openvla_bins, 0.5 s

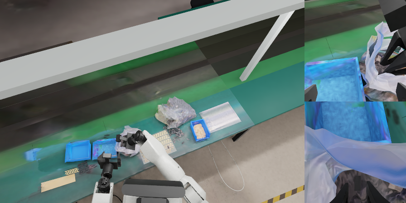R -186 285 1361, -59 37 72, 4 -88 48, 21. L -252 319 1260, 2 -62 79, 100 4 1, 89. Camera 1430, 1 -49 -87

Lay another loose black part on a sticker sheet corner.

141 120 111 128 127 128 60 128 128 128 128 128 128 253
